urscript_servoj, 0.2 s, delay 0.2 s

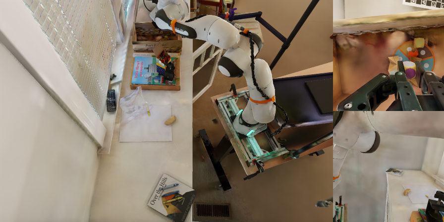R joints -28 27 -39 -79 14 115 -136, 374 -639 115, 3 -26 -96, -93 34 -12, 20. Camera 657 392 1080, -13 -44 -89, -96 29 0
servoj([-0.4924, 0.4772, -0.6812, -1.3874, 0.2489, 2.0131, -2.3779])
rq_move(198)

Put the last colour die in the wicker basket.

servoj([-0.5762, 0.6243, -0.6388, -1.2711, 0.3227, 2.0542, -2.3985])
rq_move(255)
